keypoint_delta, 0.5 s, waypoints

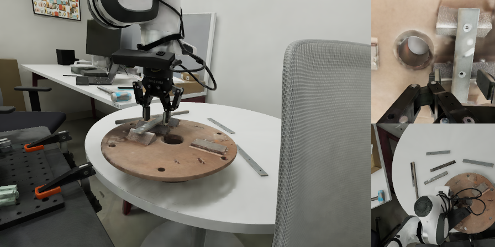R -63 184 525, -1 100 0, -94 0 35, 48. Camera 298, 3 34 94, 100 -9 0

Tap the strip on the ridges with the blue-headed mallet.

R478441539501498512507500500
